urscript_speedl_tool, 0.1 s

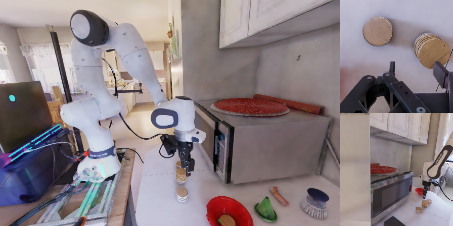R 55 439 542, 1 100 -1, -28 1 96, 58. Camera 523, -1 28 96, 100 5 0

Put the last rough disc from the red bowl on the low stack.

speedl(in_tool([-0.156, -0.256, 0.014, 0.00, 0.00, 1.01]), a=5)
rq_move(84)
